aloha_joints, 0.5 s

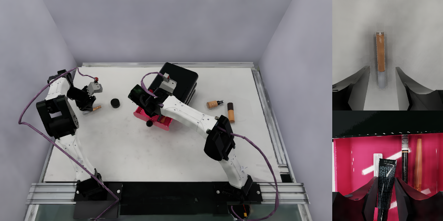R joints 55 126 122 -68 44 80, 355 44 175, 70 -20 -68, -44 -87 -20, 23. L joints 20 130 105 -64 30 83, 430 415 49, 20 -45 -87, -89 -45 3, 41. Camera -147 7 965, 51 0 -86, 0 -100 0
[0.355, 2.266, 1.840, -1.122, 0.516, 1.449, 0.46, 0.966, 2.196, 2.122, -1.182, 0.765, 1.389, 0.26]

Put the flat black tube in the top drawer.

[0.355, 2.266, 1.840, -1.122, 0.516, 1.449, 0.47, 0.963, 2.165, 2.035, -1.111, 0.775, 1.378, 0.00]
